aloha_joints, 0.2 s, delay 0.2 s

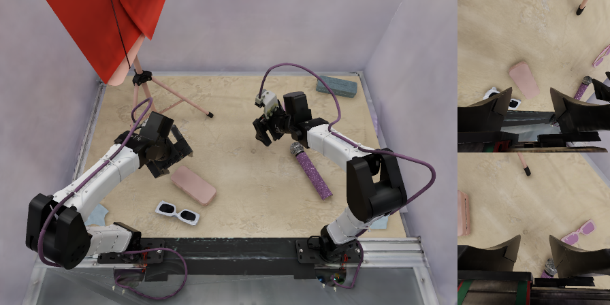R joints 19 93 59 -8 -21 -21, 385 -117 120, 53 56 -64, 75 -66 5, 70. L joints -25 73 54 -44 -5 -58, 256 168 128, 44 -12 -89, 48 -81 34, 87. Camera -165 8 944, 49 0 -87, 0 -100 0
[-0.438, 1.270, 0.942, -0.775, -0.082, -1.006, 0.99, 0.331, 1.617, 1.030, -0.141, -0.364, -0.371, 0.79]

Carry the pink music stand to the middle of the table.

[-0.333, 1.148, 0.854, -0.661, -0.074, -0.740, 0.53, 0.402, 1.778, 1.094, 0.142, -0.440, -0.368, 0.52]
